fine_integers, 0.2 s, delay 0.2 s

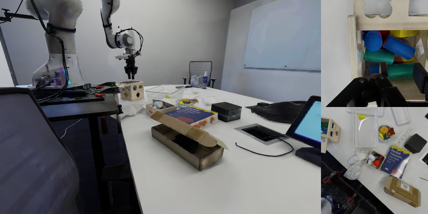R 375 390 175, -3 -3 -100, -50 86 -1, 38. Camera 143 -812 315, 36 88 -31, 93 -38 0
37545,39042,17489,8085,-29978,363,3809

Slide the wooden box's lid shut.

31824,35986,17609,8080,-29779,227,3367
